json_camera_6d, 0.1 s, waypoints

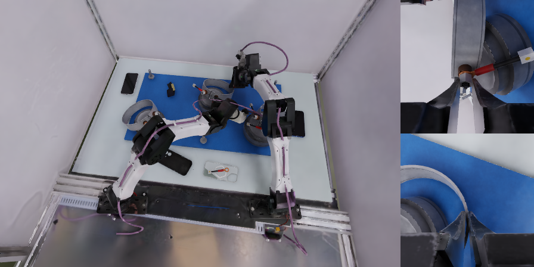R 161 -248 1122, -41 -19 89, 91 -8 40, 5. L 76 -154 1016, 19 -56 80, -11 80 59, 15. Camera 937, -1 -47 -88
{"right": {"position": [0.161, -0.248, 1.122], "rotation": [0.002, -0.979, -0.205, 0.914, -0.081, 0.397], "gripper": 0.005}, "left": {"position": [0.076, -0.154, 1.016], "rotation": [0.976, 0.201, -0.086, -0.114, 0.802, 0.587], "gripper": 0.015}}

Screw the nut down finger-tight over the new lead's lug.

{"right": {"position": [0.160, -0.249, 1.121], "rotation": [0.003, -0.977, -0.215, 0.910, -0.086, 0.405], "gripper": 0.000}, "left": {"position": [0.081, -0.154, 1.016], "rotation": [0.959, 0.282, 0.018, -0.228, 0.735, 0.638], "gripper": 0.000}}
